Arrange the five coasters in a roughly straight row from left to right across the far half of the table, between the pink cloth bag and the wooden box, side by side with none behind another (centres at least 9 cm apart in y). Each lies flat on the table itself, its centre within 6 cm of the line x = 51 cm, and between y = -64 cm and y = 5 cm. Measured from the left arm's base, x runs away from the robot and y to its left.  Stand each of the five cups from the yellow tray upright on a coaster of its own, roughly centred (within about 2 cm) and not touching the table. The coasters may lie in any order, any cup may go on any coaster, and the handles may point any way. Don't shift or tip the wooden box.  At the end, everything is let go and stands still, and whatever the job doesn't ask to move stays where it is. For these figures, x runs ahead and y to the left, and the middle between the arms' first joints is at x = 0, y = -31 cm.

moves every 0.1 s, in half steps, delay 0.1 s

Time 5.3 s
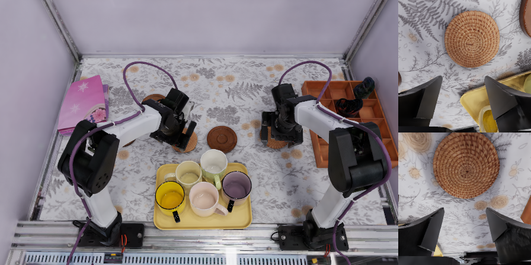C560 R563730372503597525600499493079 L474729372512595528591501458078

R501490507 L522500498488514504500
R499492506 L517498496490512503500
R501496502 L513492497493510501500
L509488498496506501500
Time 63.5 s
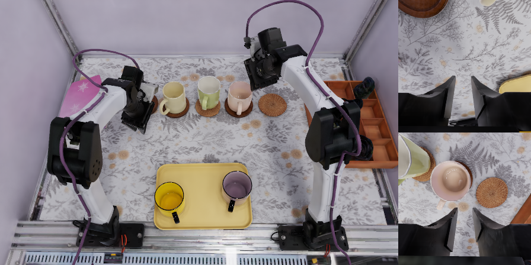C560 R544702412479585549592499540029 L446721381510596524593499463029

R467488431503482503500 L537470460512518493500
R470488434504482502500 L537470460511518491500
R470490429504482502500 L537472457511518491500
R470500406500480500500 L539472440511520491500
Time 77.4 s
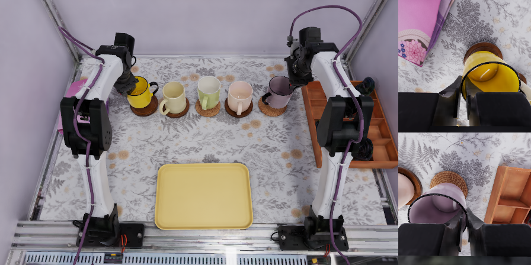C560 R579713421495590544599500511006 L429712414470589534577501564006

R497496500
R497496500
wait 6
R498512504 L504512502
R498522507 L505524506
R496532511 L506532508
R499534511 L508536509
R499540511 L508542506
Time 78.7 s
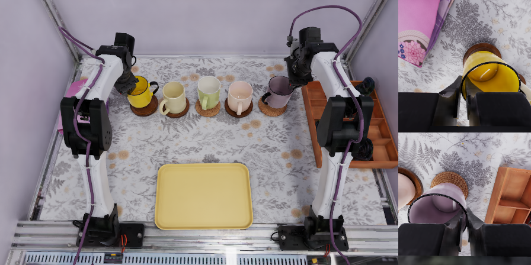C560 R578713422495589545599500512006 L430712415471589535577501564006

R499544511 L508544506
R497548513 L507548505
R496548511 L507548505
R498552510 L505552503
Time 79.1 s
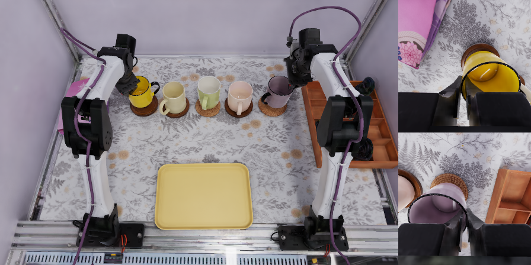C560 R578714423495589546599500512006 L430713416471589536577500563006

R498558507 L504556502
R498556504 L501554502
R498552504 L502550499
R498546507 L501544502
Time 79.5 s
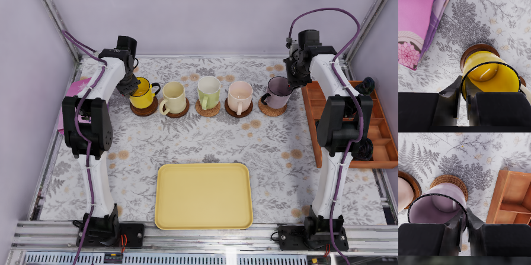C560 R578715423495588546599500512006 L431715416471589536578499563006

R498544507 L501544502
R498544504 L502542499494500502494
R498544504 L502542499494500502494
R497542503 L502540499493500501494
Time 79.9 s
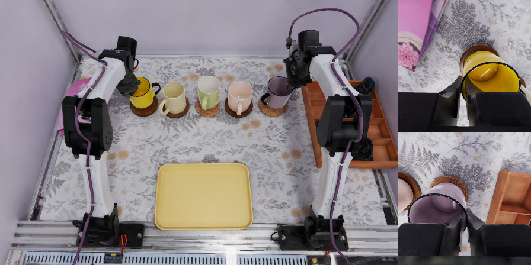C560 R578716423495588547599500512006 L431716416471588537578499563006

R497532500 L500532500
R497514500 L499518498
hold
hold
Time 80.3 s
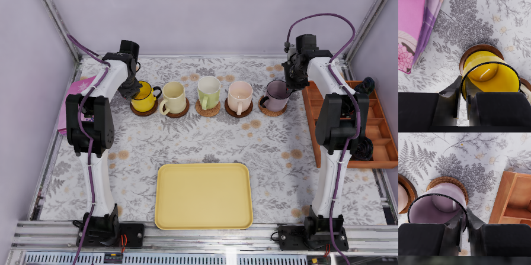C560 R578721424495589545599500511006 L431720416471589534578501563006

hold
R499500498499500498525 L499500498500498500524
R499500498499500498525 L499500498500498500524
R499500498499500498521 L497500497500500500521
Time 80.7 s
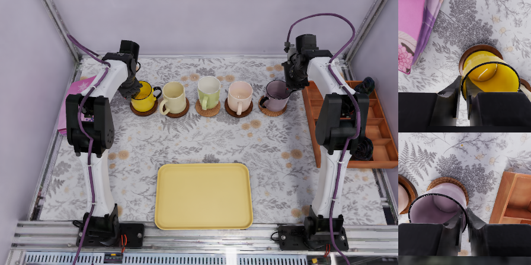C560 R578721424495589545599500511018 L431720417471589535577500563018

R501500494 L498502491
R502500496 L497502490
R503500495 L498498491
R503500495 L496496493
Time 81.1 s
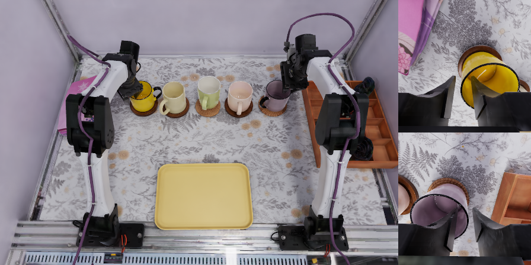C560 R578721424494589546599500511029 L431721417471589535577500564029

R503470495 L496466493
R503438495 L498436494
R502400496 L499398493
R502380493 L502368499
R502408462493500498500 L499386470
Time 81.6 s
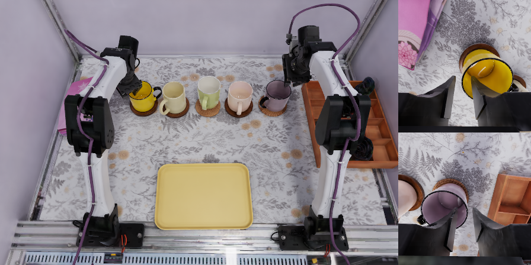C560 R578710426494587549599500511029 L431713417471589535577500564029

R503448428486500499500 L497416436494502502500
R504494394480500498500 L493454403490502503500
R505490385486500499500 L493468397491502502500
R504472401 L495478409
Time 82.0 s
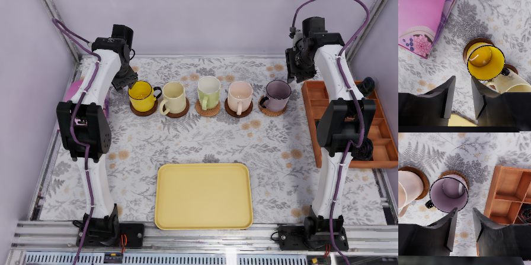C560 R578704418494590544599501511029 L431701410471589535577500564029

R504460432507500499500 L500480430
R503468466510500500500 L504488461
R504484476507500499500 L503492472
R505492478 L504492479
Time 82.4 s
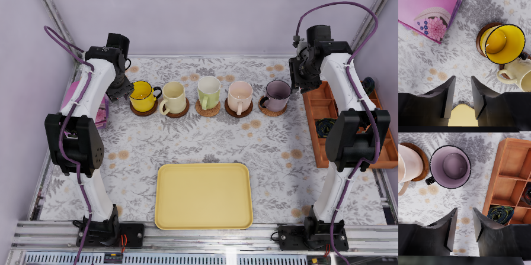C560 R578699406495590543599501511029 L430699398471590533577502564029

R504494471 L501492476
R504486473507500499500 L502486480
R505480478509502498500 L503484485506500501500
R506480482509502498500 L504488486
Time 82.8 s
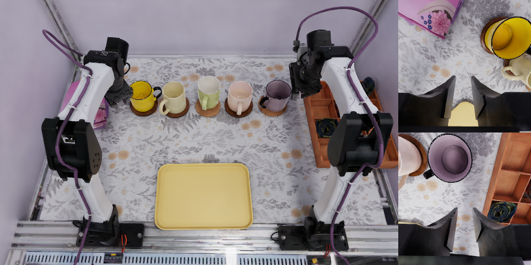C560 R578701402495591542599501511029 L429699394470590532577503564029

R505484483507502499500 L506492488
R503488482 L504492486
R503490485 L502492493
R505488491 L502490499506500501500
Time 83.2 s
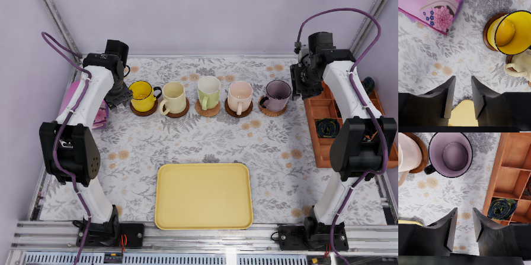C560 R578700400495590543599501511029 L430699391470590532577503563029

R505488496507500499500 L503490503507500499500
R505490496 L503492503
R505490496 L503494503
R506490498 L504492505
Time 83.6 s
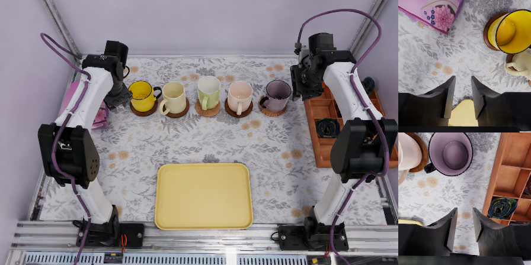C560 R578700399495590543599501511029 L430698390470590533577502563029

R504488499 L502494506
R504492499 L503496503
R506498501
R504504499
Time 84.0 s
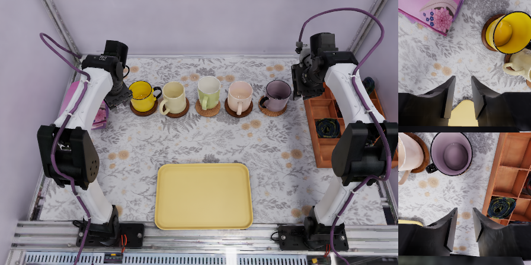C560 R578698399495589546599500511029 L430698391471589535578501563029

R503506500
R503506500
R503504500
hold
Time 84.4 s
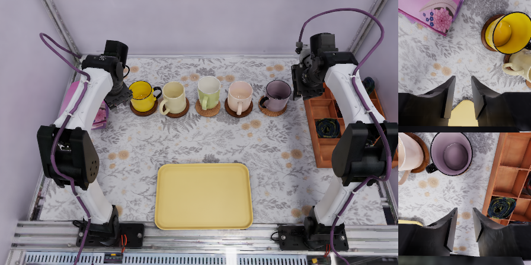C560 R578698399495589546599500511029 L430697391471589535577501563029

hold
hold
hold
hold
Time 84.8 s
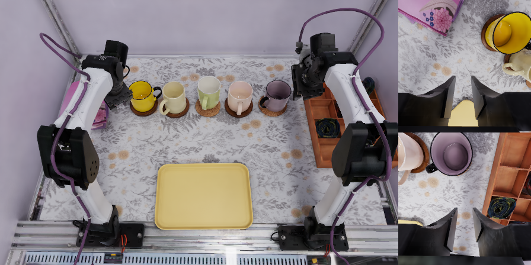C560 R578698399495589546599500511029 L430697391471589535577501563029

hold
hold
hold
hold
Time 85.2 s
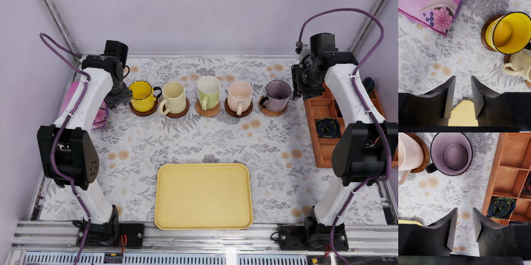C560 R578698399495589546599500512029 L430697391471589535577501563029

hold
hold
hold
hold
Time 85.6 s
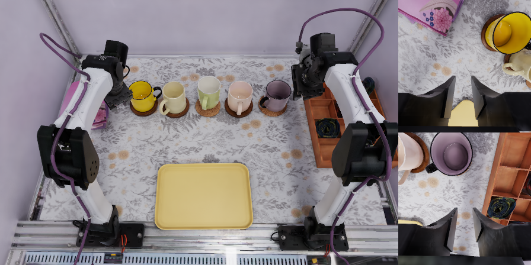C560 R578698399495589546599500512029 L430697391471589535577501563029

done
